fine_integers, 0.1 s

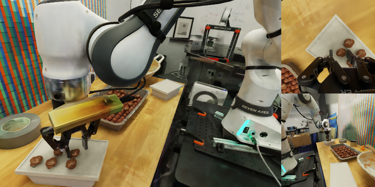R 450 444 84, -2 0 -100, 40 92 -1, 38. Camera 194 665 417, 34 -83 -44, -90 -42 11
44991,44413,8390,-6359,-30619,98,3802

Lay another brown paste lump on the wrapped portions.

45278,44874,7612,-6377,-30793,-49,2260
